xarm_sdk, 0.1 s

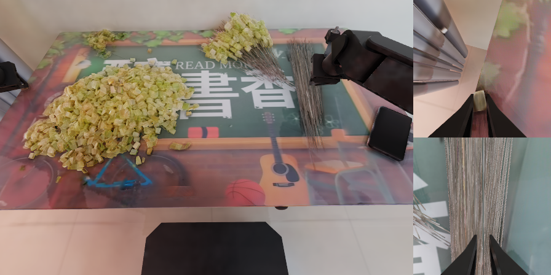R 654 -312 28, 34 -3 -94, -12 -99 -1, 15. L 668 624 15, 52 14 -84, 29 -96 1, 15. Base. Camera 220 25 441, 50 0 -87, -1 -100 -1
right.set_servo_cartesian([654.1, -311.7, 27.6, -179.4, -19.8, -6.9])
right.set_gripper_position(127)
left.set_servo_cartesian([667.8, 624.2, 15.1, 179.1, -32.5, 17.2])
left.set_gripper_position(130)
base.move(0.0, 0.0, 0.0)

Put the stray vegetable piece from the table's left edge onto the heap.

right.set_servo_cartesian([654.4, -311.7, 28.0, -179.4, -19.8, -6.9])
right.set_gripper_position(135)
left.set_servo_cartesian([667.0, 624.6, 18.6, 179.1, -32.7, 16.8])
left.set_gripper_position(23)
